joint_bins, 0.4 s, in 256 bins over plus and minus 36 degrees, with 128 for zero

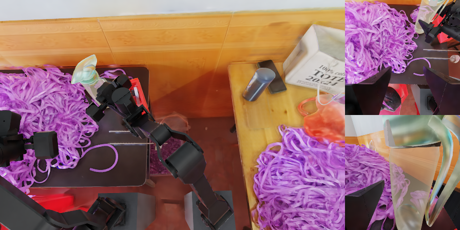R joints 40 123 66 48 -11 -2, 420 237 120, 61 78 -15, 78 -62 0, 84. L joints 54 76 90 -87 21 49, 194 328 259, 44 0 -90, 3 -100 1, 56. Camera 42 -37 815, 36 0 -93, -2 -100 -1

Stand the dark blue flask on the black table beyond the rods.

126 111 112 126 127 128 251 128 128 128 128 128 128 168
